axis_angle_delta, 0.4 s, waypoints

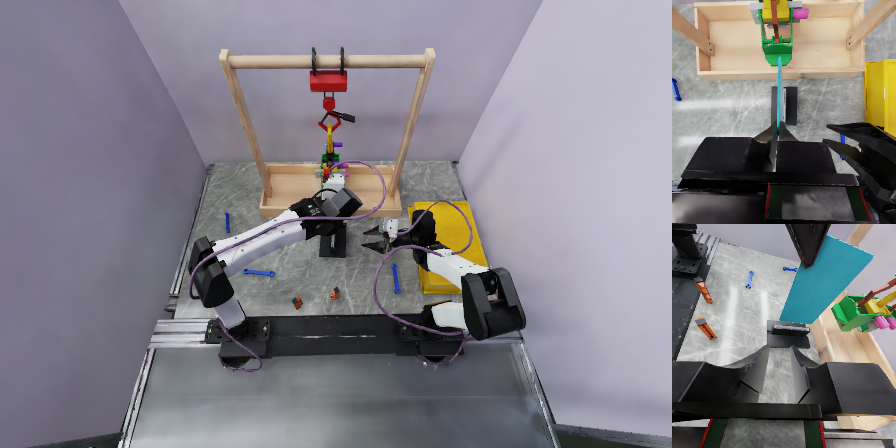R 258 -104 154, 19 97 -18, 95 -13 28, 35. L 297 10 235, 77 -4 -64, -6 -100 -1, 3. Camera -184 0 968, 53 -1 -85, -1 -100 0

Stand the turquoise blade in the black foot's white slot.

right gripper: 3.5
left position: 0.0 -0.2 -0.5; rotation: 0.31 0.95 -0.02 0.9; gripper: 0.0
